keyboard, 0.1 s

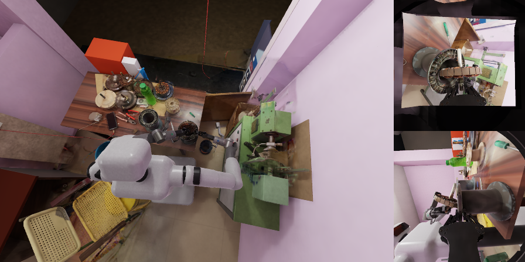R 8 1082 331, -93 1 36, 1 100 0, 12. L -62 1027 321, 65 67 35, 58 -74 34, 16. Camera 1241, 1 95 30, 100 -1 0

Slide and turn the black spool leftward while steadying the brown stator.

R> x12 L> a1 x16
